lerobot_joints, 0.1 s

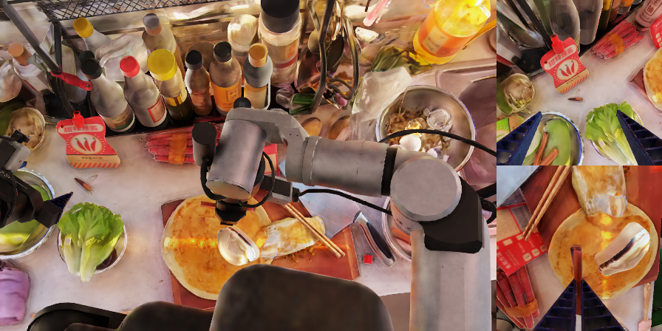R joints -98 -18 86 -84 -97 71 81, 266 89 110, -14 -1 -99, -99 -9 14, 8. L joints 45 55 50 -131 89 67 113, 242 417 199, 52 -22 -83, -38 -93 1, 103. Camera 137 27 1096, 21 4 -98, 18 -98 0
{"right_j1.pos": -98.3, "right_j2.pos": -18.1, "right_j3.pos": 86.4, "right_j4.pos": -83.8, "right_j5.pos": -96.9, "right_j6.pos": 70.9, "right_j7.pos": 81.2, "right_grip.pos": 7, "left_j1.pos": 45.0, "left_j2.pos": 55.2, "left_j3.pos": 49.7, "left_j4.pos": -130.7, "left_j5.pos": 89.3, "left_j6.pos": 66.8, "left_j7.pos": 113.3, "left_grip.pos": 100}

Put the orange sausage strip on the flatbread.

{"right_j1.pos": -96.4, "right_j2.pos": -16.2, "right_j3.pos": 88.0, "right_j4.pos": -81.4, "right_j5.pos": -95.4, "right_j6.pos": 69.7, "right_j7.pos": 80.4, "right_grip.pos": 0, "left_j1.pos": 45.0, "left_j2.pos": 55.2, "left_j3.pos": 49.7, "left_j4.pos": -130.7, "left_j5.pos": 89.3, "left_j6.pos": 66.8, "left_j7.pos": 113.3, "left_grip.pos": 100}
